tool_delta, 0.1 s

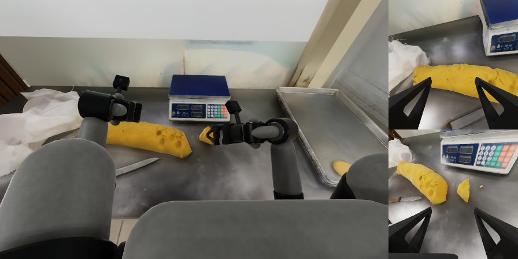R 100 443 396, -50 67 54, 86 31 40, 89. L -257 390 463, -14 67 73, 98 21 -1, 89. Base. Camera 578, 1 73 69, 100 -2 0

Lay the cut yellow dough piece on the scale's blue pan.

R500500500500500500499 L500500500500500500500 B509505500
